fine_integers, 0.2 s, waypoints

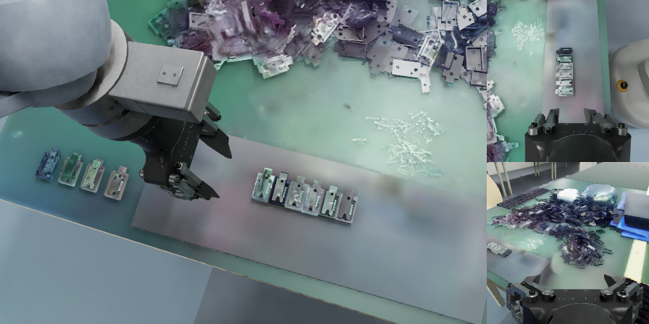R 300 -345 162, 79 19 -58, 23 -97 0, 103. L 479 60 54, -8 -30 -95, -97 25 0, 43. Camera 309 -17 697, 27 8 -96, 3 -100 -7
30036,-34509,16205,-26863,-3164,-13831,10320,47927,5989,5378,17580,-22811,2766,4321

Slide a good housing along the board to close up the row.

30037,-34509,16205,-26863,-3164,-13831,10320,47244,7657,8570,17555,-22817,2759,7266
